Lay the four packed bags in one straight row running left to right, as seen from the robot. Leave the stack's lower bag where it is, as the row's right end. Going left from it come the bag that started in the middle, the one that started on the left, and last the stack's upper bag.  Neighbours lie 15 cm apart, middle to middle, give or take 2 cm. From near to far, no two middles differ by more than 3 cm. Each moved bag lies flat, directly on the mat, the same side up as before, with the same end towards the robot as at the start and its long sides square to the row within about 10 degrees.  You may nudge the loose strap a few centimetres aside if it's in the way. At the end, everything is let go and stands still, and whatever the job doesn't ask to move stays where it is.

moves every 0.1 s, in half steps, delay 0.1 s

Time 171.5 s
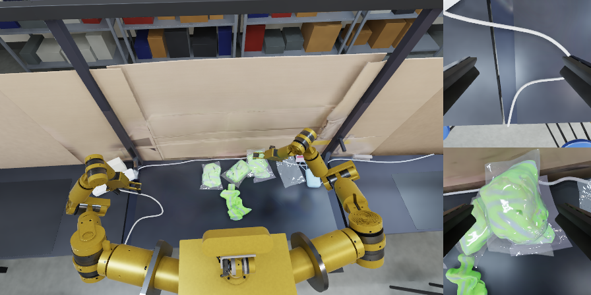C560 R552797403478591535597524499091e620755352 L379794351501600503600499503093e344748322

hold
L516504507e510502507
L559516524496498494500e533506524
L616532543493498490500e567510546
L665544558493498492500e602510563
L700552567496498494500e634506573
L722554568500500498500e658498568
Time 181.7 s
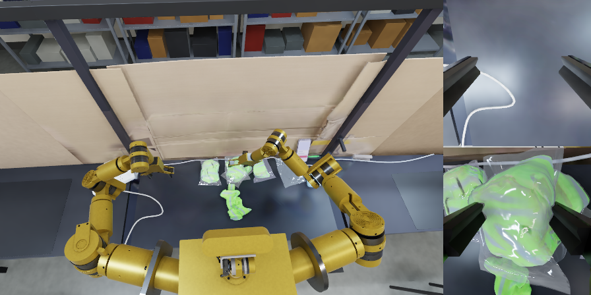C560 R510804392466591523594531517072e599750352 L417791373500599511600499506091e364731343

R309490378502466498490e369434478
R335490385508470497490e382432471
R366492401512474497490e398434466
R399492423514478495490e416442465
R429494449512484495490e438454468
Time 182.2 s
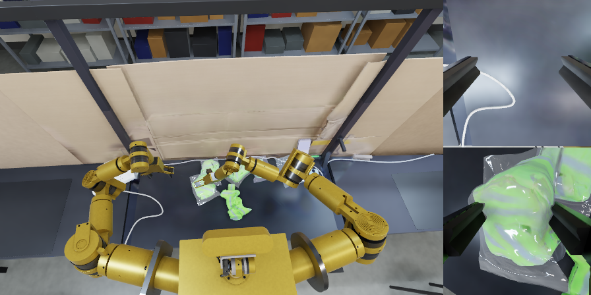C560 R469804365462591517587528542072e571735347 L417791373500599511600499506091e364731343

R458494469508490499490e463472480
R483496487e486490493
R496498498
hold
hold
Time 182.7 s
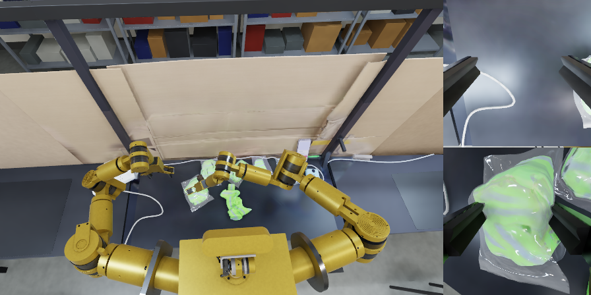C560 R461803359462591519584525548071e563730343 L417791373500599511600499506091e364731343

hold
R500512500
R500524500
R502522498
R502522498
R500528500
R500522500
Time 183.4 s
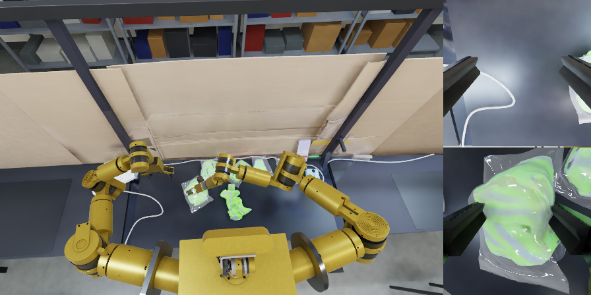C560 R460807359462590519584525548071e563732342 L417791373500599511600499506091e364731343

R502522498
R502526498
R502522498
R500524498
R500528500
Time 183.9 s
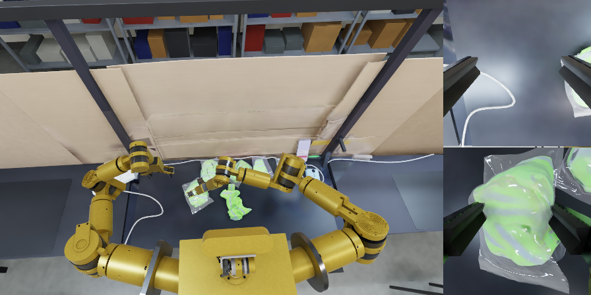C560 R460813359462590519584525548071e564735341 L417791373500599511600499506091e364731343

R502522498
R502522498
R500526500
R500522498
R500510498500500500521
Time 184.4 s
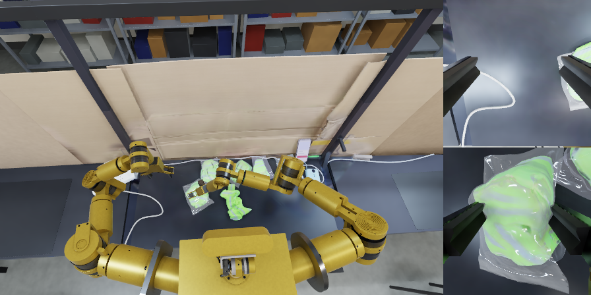C560 R460819360462590519584525548071e564737340 L417791373500599511600499506091e364731343

R502504500500500500521
R502502500500500500518
R500500500500500500505
hold
hold
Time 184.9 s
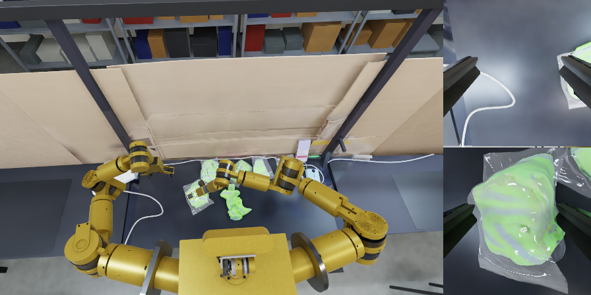C560 R461820360462590519584525548090e564738340 L417791373500599511600499506091e364731343

hold
R504490496
R510478495
R508484497
R506482500
R508478497
R506482498
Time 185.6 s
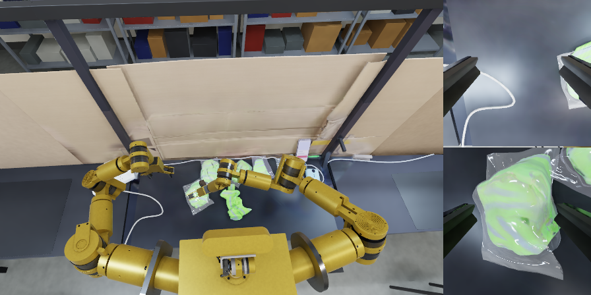C560 R462816358462591519584525548090e566737342 L417791373500599511600499506091e364731343

R508482499
R510476497
R506480498
R506480498
R508476497
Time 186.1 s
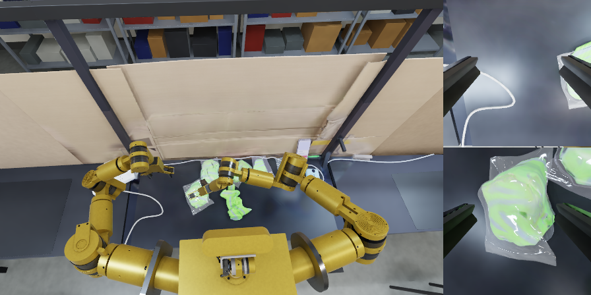C560 R464811357462591519584525548090e567735344 L417791373500599511600499506091e364731343

R506482498
R506482498
R510476497
R506480498
R502492500
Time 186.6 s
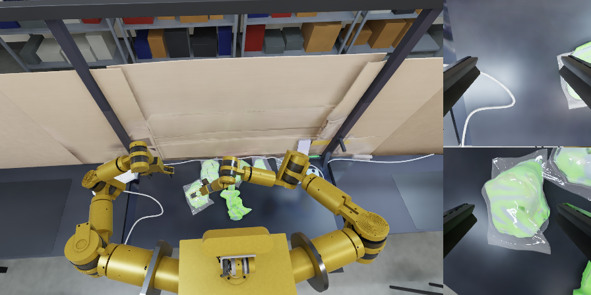C560 R467806356462591519584524549090e568734345 L417791373500599511600499506091e364731343

hold
hold
hold
R507500510498506500500e500502498
R528502538496526498500e502512498
R558504570494548498500e508524497
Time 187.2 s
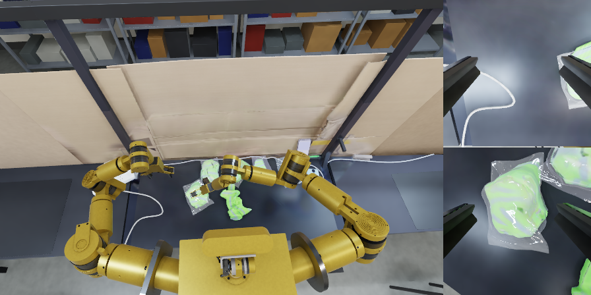C560 R468805359464591521586525544090e569734346 L417791373500599511600499506091e364731343

R586506592492568498500e514534497
R620512606492584498500e518540495
R642516601492590498500e522544495
R657522588492592496500e522542493
R652522566492586496500e518538493
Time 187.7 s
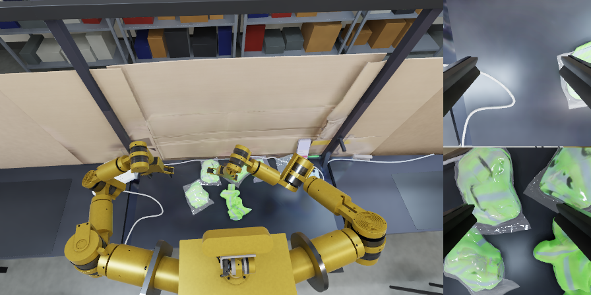C560 R498807384487593534594523474090e572742345 L417791373500599511600499506091e364731343

R626520540494568498500e516530495
R579514519496542498500e512520497
R532508506498516498500e504508498
R504502500
hold
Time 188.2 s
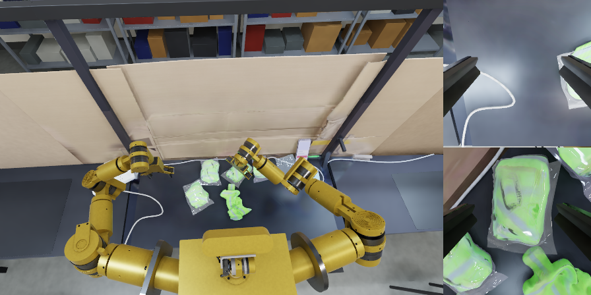C560 R520810393504594533575519437090e575748344 L417791373500599511600499506091e364731343

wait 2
L508506501500496502500e514504505
L534520500500490504500e545518511
L568540496502486506500e585538513
L603554484504480506500e620556510
L628560468506478504500e644566497
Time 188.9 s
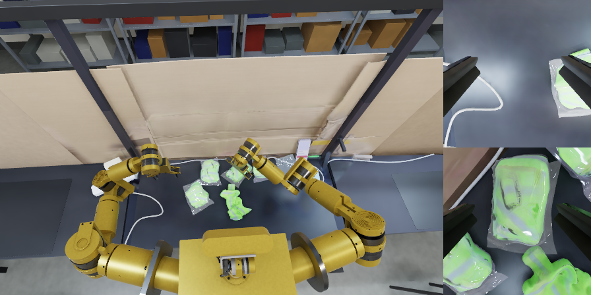C560 R520810393504594533575519437090e575748344 L426796373495599513599502517091e376736344

L643558453506478502500e656568480
L644550439506476500500e653562464
L635536430506480496500e635550454
L608524437506486496500e605538455
L567512456502492498500e566522468
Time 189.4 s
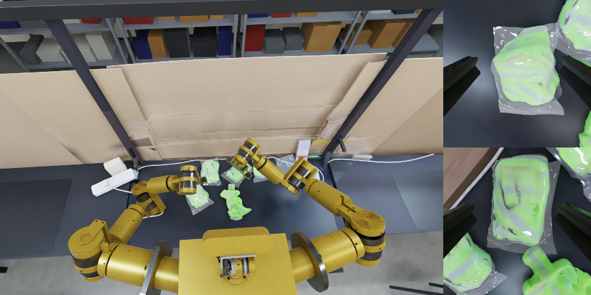C560 R520810393504594533575519437090e575748344 L458808362491598518592501540091e409750338

L529504478e527510486
L508502493
hold
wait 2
R502510504 L498512504
R502520506 L496524506
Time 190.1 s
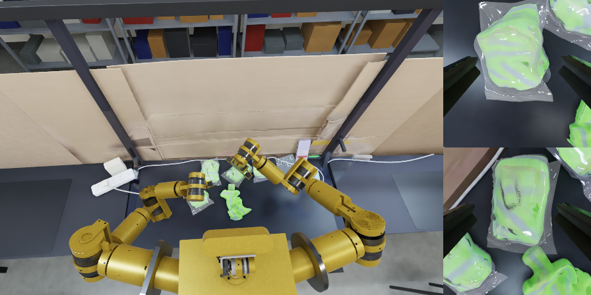C560 R520810393504594533575519437090e575748344 L464809358491598518591500542091e417752335

R502518502 L494520502
R504518502 L494520502e480498507
R504522506 L494526504e475498508
R504518504 L490518507502498500500
R502516502 L494518506
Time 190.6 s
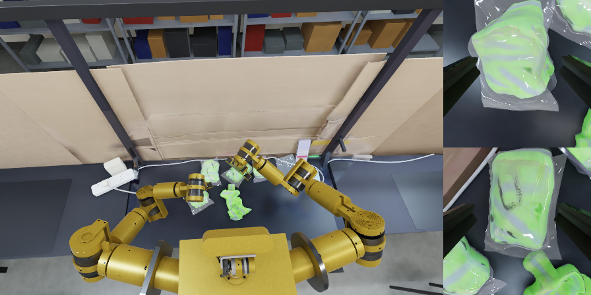C560 R520815393503594533575519436090e576750343 L463815359491598518591500542091e413754335

R502518504 L496522504
R504518504 L494522502
R504518504 L496520502
R502516502 L496518504
R502514502e508498504 L496516504
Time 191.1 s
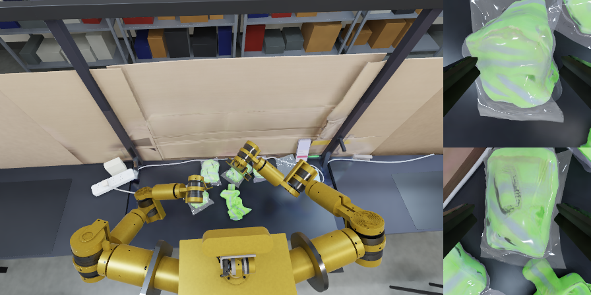C560 R520819394503594533575519436090e577751342 L462819360492598519590499543091e410756334

R502514502e508498506 L496516502
R504506504 L498510500
R502502502500502500460 L498504500500500500460e496494506
R500500500500502500460 L500500500500500500460e498492506
R500500500500500500460 L498498502500500500460
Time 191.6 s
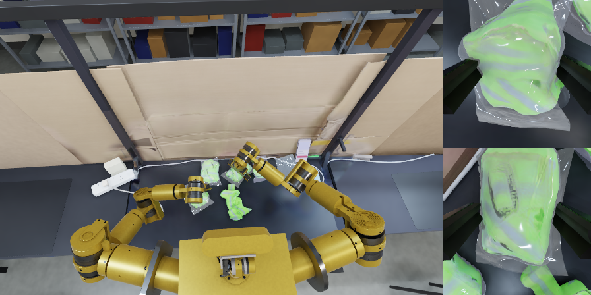C560 R521821395504594533575519436073e578751343 L462822360492598519590499543076e409756334

R500500500500500500460 L498500500500500500460
R502500500500500500460 L498500500500500500460
R500500500500500500460 L500502500500500500460
R498492502 L498490504
R494484502 L496478506
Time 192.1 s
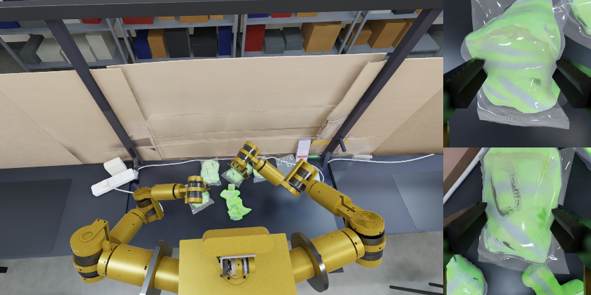C560 R521821395504594533574519436066e578751343 L462822361492598519590499543070e409756335

R496486502 L498482506
R494484502 L498480506
R494482504 L496476506
R496486504 L500482506
R498492502 L502492504
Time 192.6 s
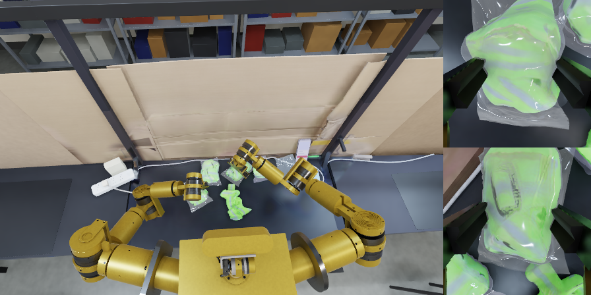C560 R520818396504594533574519436066e576749344 L460817362491598519590500543070e409753336

hold
hold
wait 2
L496502508500504500490e494494506
L484506529500512502490e473482516
L466508558500522504490e448466529
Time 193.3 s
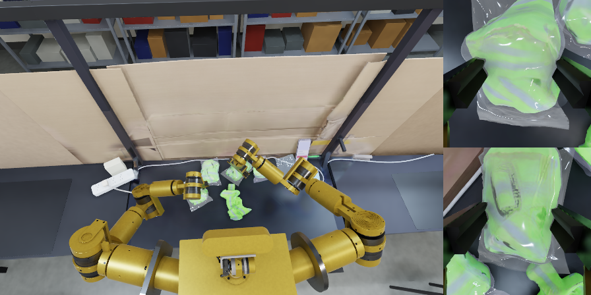C560 R520817396504594533574519436066e576748344 L460817363492598519592500540069e407751337

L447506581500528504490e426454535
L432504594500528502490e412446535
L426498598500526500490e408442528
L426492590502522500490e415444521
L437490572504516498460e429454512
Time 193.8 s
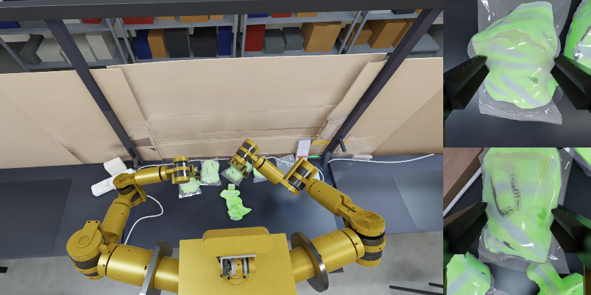C560 R520817396504594533574519436066e576748344 L448818383497598519599500512074e390741344

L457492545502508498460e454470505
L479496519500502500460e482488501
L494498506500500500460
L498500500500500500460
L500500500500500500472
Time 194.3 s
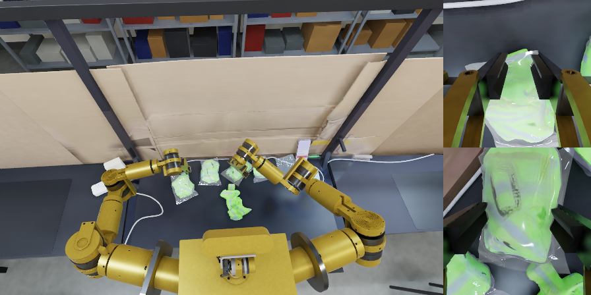C560 R520817396504594533574519436066e576748344 L441817391499598520600500507022e381735346

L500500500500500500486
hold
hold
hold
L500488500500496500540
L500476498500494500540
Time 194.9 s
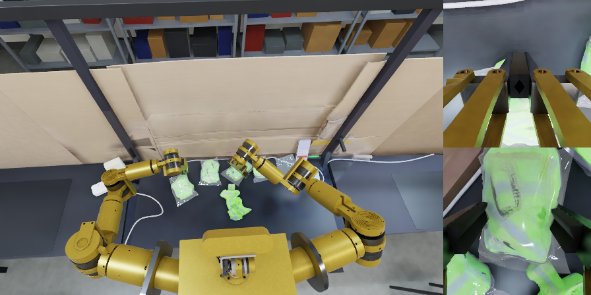C560 R520817396504594533574519436066e576748344 L441817391499598520600500507004e381735346

L502478500502496500540
L502478500502494500540
L502474498500494500540
L502478500500496500538
L503484490500492500522
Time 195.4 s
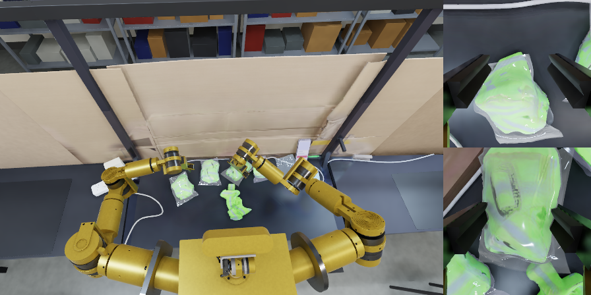C560 R520817396504594533574519436066e576748344 L441811390497598521599500512076e382732347

L501484480500488500509
L503488486500494500500
L503496484500496500500
L502500476500492500500
L501500480500494500500
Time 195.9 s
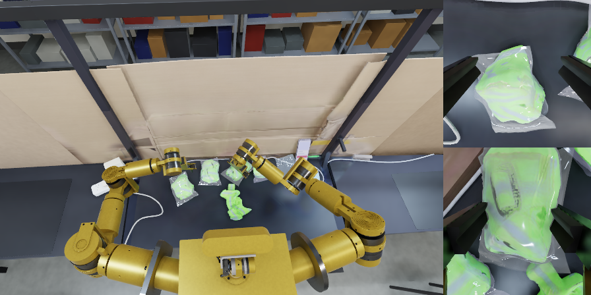C560 R520817396504594533574519436066e576748344 L441808386496598520598500520091e383731347

L501500478500494500500
L502500476500492500500
L503500478500494500500
L503500482500494500500
L501502482500494500500
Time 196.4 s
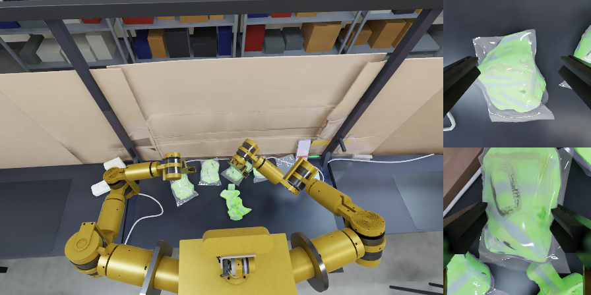C560 R520817396504594533574519436066e576748344 L441808381494598520596500527091e384733347

L501502482500494500500
L501500484
L501500486500496500500
L501500486
L503500488500496500500
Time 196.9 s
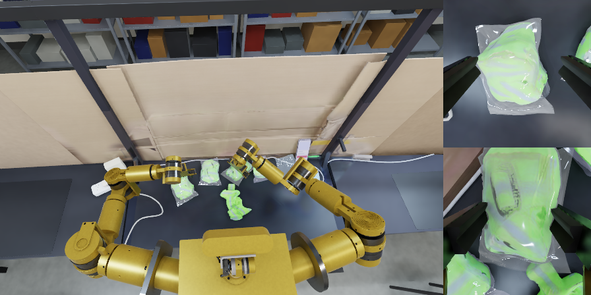C560 R520817396504594533574519436066e576748344 L441808376493598520595500532091e384734347

L501500490
L501502490500498500500
L501502490
L501500492500498500500
L500500494
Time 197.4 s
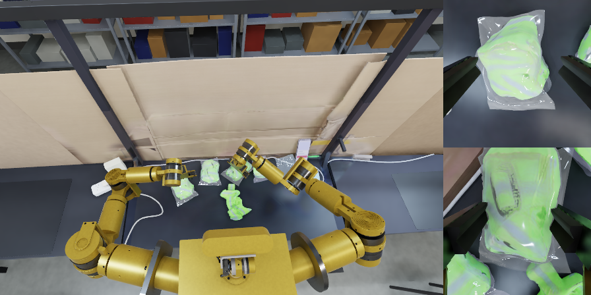C560 R520817396504594533574519436066e576748344 L441809374493598519594500534091e385735347

L502500494500498498500
L500500494
L500500494500498500500
L500500494
L500500496
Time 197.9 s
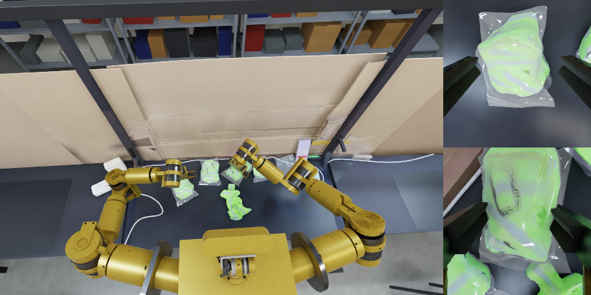C560 R520817396504594533574519436066e576748344 L441809372493598519593500536091e385735346

L500500496500498500500
L500500494
L500500494
L500502494500498500500
L500502496
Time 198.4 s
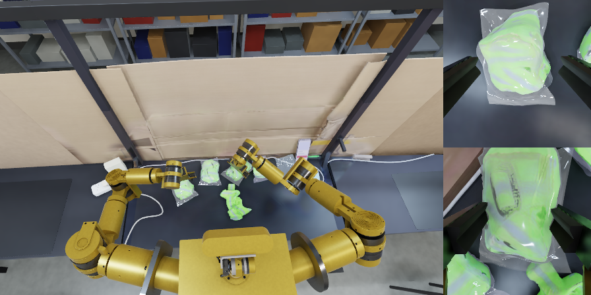C560 R520817396504594533574519436066e576748344 L441809371492598519593500537091e385735346

L500500496
L500500494500498500500
L500500496
hold
hold
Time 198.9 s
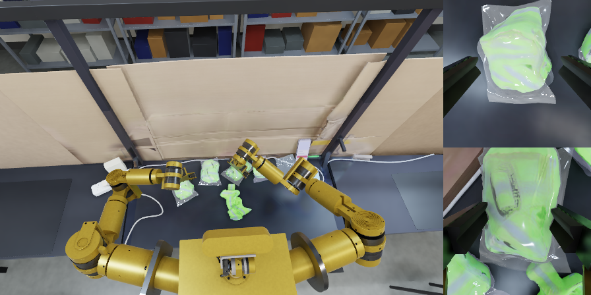C560 R520817396504594533574519436066e576748344 L441809370492598519592500539091e385736346

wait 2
L500512502
L500524504
L498520502
L496520502
L498524502
L496522502
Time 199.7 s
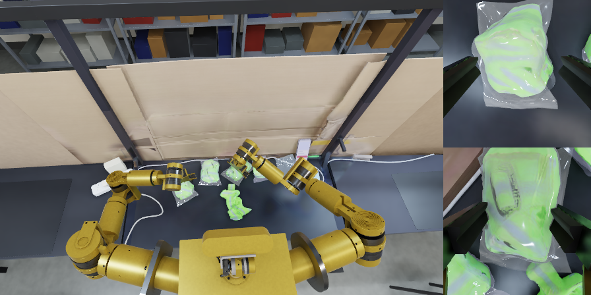C560 R520817396504594533574519436065e576748344 L441813371492598519592499539091e385738345

L496520502
L498520502
L498520502498498500500
L498512502
L498512502
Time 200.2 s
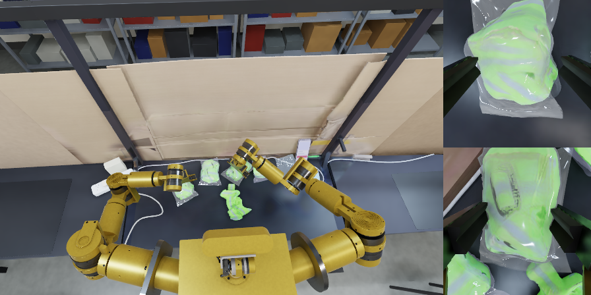C560 R520817396504594533574519436065e576748344 L441818372492598519592500539091e384740344

L498514502
L498514502
L498514500
L498512500
L498508500
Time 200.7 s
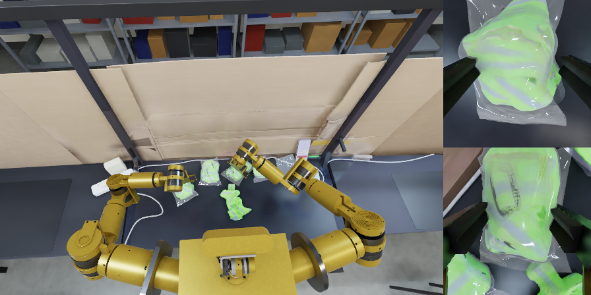C560 R520817396504594533574519436065e576748344 L441821372492598519592500539091e384742344

L498502500500500500460
L498500500500500500460
L498500500500498500460
L500502500500500500460
L500502500500500500460
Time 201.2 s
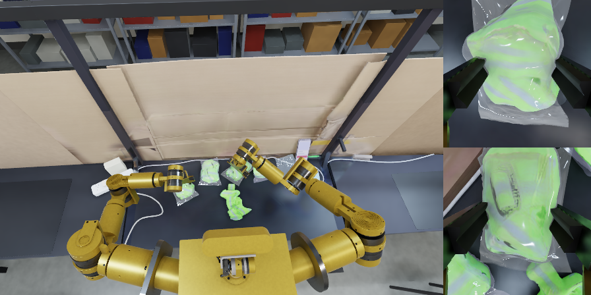C560 R520817396504594533574519436065e576748344 L441821372493598519592499539070e383742343

L500502500500500502460
L500492502
L500482506
L499478508
L501478510
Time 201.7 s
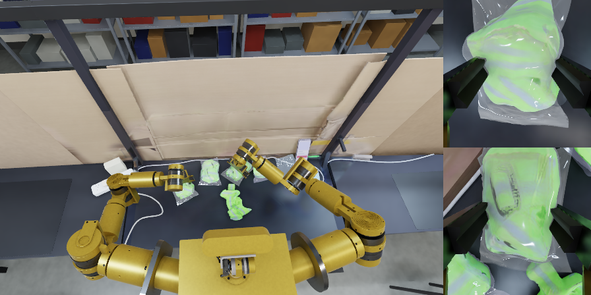C560 R520817396504594533574519436065e576748344 L440820373492598518592500539070e384741344

L502486506
L502494502
hold
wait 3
R498502500500486500490 L499502512500506500490
R496502500500472500490 L499502522500512500490
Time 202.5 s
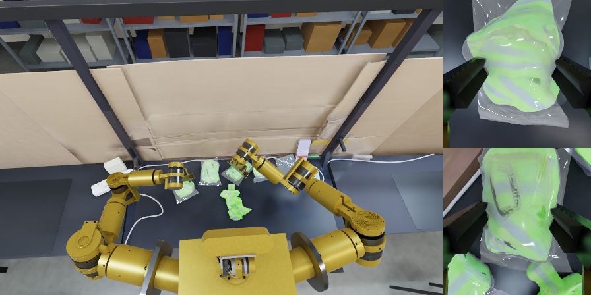C560 R519817395503594533576519438065e577749344 L441818374492598519592500538070e384739345

R500502504500468500490 L496502526500512500490
R500504504500468500490 L498502528500512500490
R500502504500468500490 L498500528500514500490
R500502502500470500490 L498500526502514500490
R500502502500470500490 L498502526502512500490
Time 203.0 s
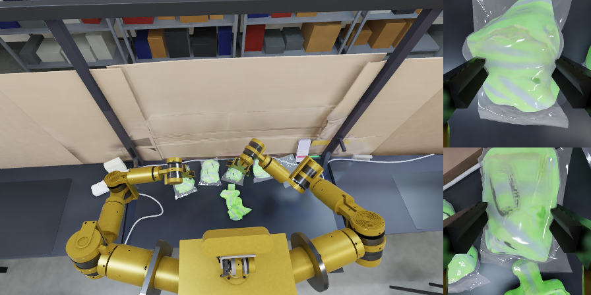C560 R517817395493595532591519463065e584751347 L441818380495598520597500526069e383738345

R500504502500468500490 L498502526500512500490
R500504504502468500490 L498500528500514500490
R500504504502470500490 L498500528500514500490
R500504502500468500490 L498504526500514500490
R502504502500468500490 L498504526500516500490
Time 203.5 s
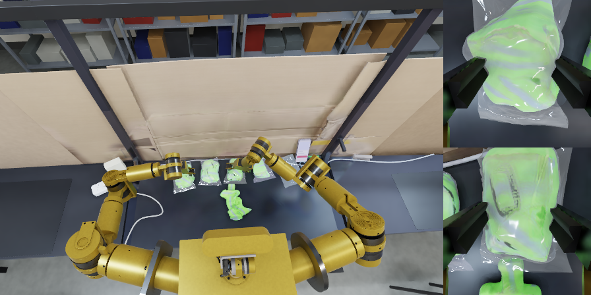C560 R516818395483594528598519493065e592752349 L441818387498598521599500512069e381736345

R504514502500482500490 L497512518500508500490
R502524502500492500490 L497520510
R500516500500496498527 L498514504500500500523
R502506498498500498527 L498506500500500500523
R498500498500500500524 L500502500500500500521
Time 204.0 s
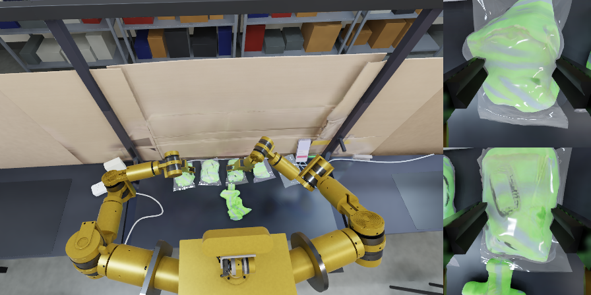C560 R516821395480594526598519506075e596753350 L441821391499598521600500507078e381736345

R500500500500500500507 L500502500500500500506
hold
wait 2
R502490498 L500488496
R502480496 L500476494
R502482496 L500480498
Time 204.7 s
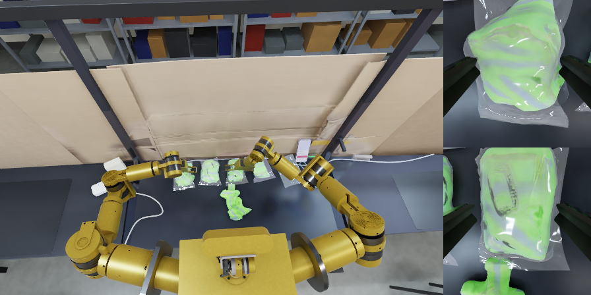C560 R516820395480595526598519506090e595752350 L441820390499598521600500507091e380736345

R504482496 L502478498
R504478494 L500474496
R504482498 L502478498
R504482498 L502478498
R504480494 L502474494
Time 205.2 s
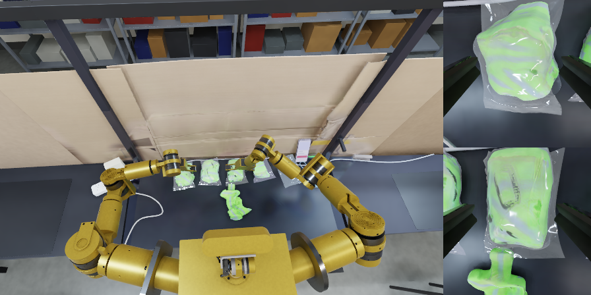C560 R517815393480595526598519506090e596751351 L441815389499598521600500507091e380733346

R502482496 L502480496
R502482498 L500480498
R504478496 L500474496
R504482496 L502478498
R502492500 L502490500
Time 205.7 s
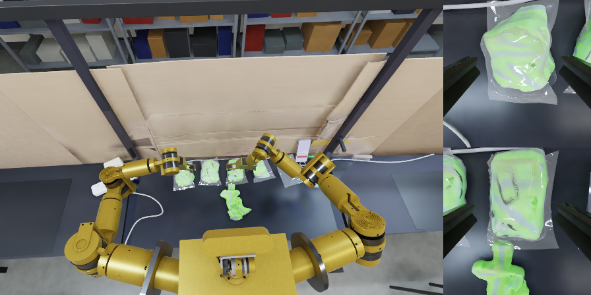C560 R518810392480595526598519506090e596749353 L441809388499598521600500507091e380731347

hold
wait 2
R512494499e512500503
R544482495496502502500e539496512
R587466491494504502500e577492521
R629454490494504500500e605484525
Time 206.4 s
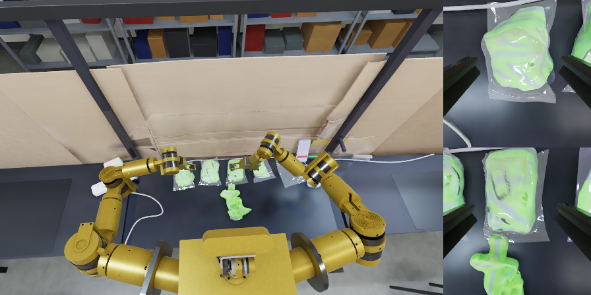C560 R524807390479595523598520505090e602748354 L441808388499598521600500507091e380730347

R658450480494500496500e623476520
R670452473497500490500e627470514
R666458470501500486500e616466505
R636468474503498486500e592472498
R589480484503498490500e560480496
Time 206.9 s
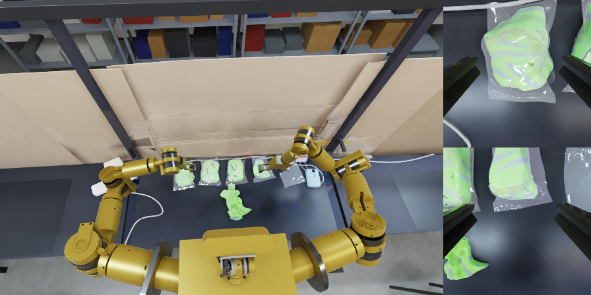C560 R562795381486597519599513506090e628742358 L441808388499598521600500507091e380730347

R538492496e528492498
R510498501
hold
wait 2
L473480476494500500500e480496497
L412434426484498497500e429492487
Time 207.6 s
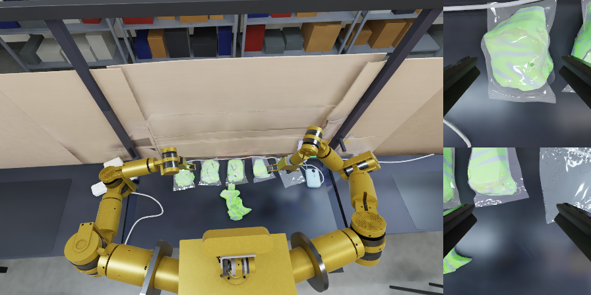C560 R570794380489597520599510507090e635740358 L440807387499598520600500507091e378730347

L362400403482500497500e393488473
L376412426490502499500e408490472
L442460474e459494485
L488492497
hold
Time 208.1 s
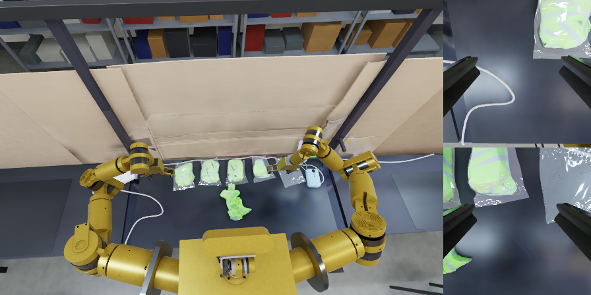C560 R570794380489597520599510507090e635740358 L417791371499599510600500506091e363728343

hold
hold
hold
hold
hold
